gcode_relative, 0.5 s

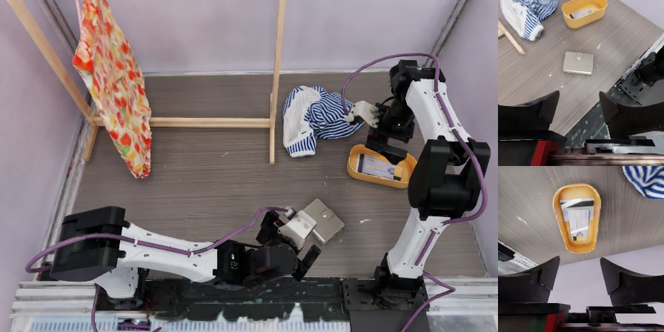R 354 -362 135, 4 3 -100, 94 -33 3, 87. L 104 -86 116, 63 -61 -48, -69 -72 1, 87. Camera -172 0 960, 50 2 -87, 0 -100 -3

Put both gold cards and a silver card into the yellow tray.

T1 G91 G1 X0.0 Y-1.5 Z0.0 A0.0 B-0.1 C0.0 S87.4
T2 G91 G1 X0.0 Y0.0 Z0.0 A0.0 B0.0 C0.0 S87.4
